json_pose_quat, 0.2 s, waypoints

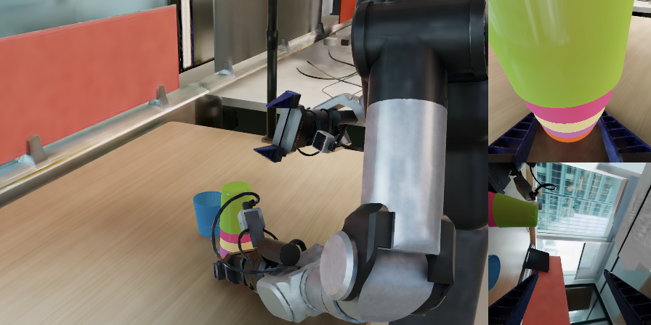R 339 -147 233, 18 96 20, -21 -16 96, 98. L 322 20 7, 67 -66 -34, -70 -71 0, 77. Camera -108 927 618, 39 -84 -37, -91 -42 0
{"right": {"position": [0.339, -0.147, 0.233], "rotation": [0.140, 0.003, 0.633, 0.762], "gripper": 0.098}, "left": {"position": [0.322, 0.020, 0.007], "rotation": [0.216, 0.757, -0.310, 0.533], "gripper": 0.077}}

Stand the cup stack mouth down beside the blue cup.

{"left": {"position": [0.322, 0.019, 0.002], "rotation": [0.218, 0.757, -0.309, 0.533], "gripper": 0.037}}
